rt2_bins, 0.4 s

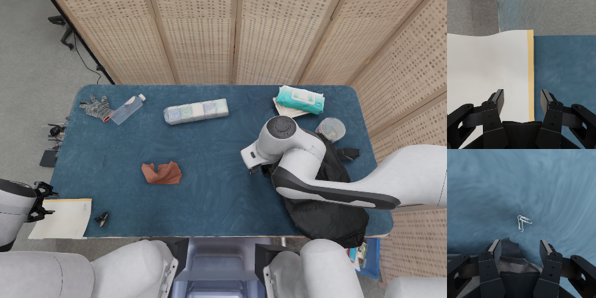R 376 -127 81, 0 -1 -100, 88 47 0, 52. L 171 654 64, 3 3 -100, 100 7 4, 50. Camera 134 2 851, 36 2 -93, 8 -100 0

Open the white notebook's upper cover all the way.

0 128 128 128 128 128 128 98 92 125 128 127 134 128 104
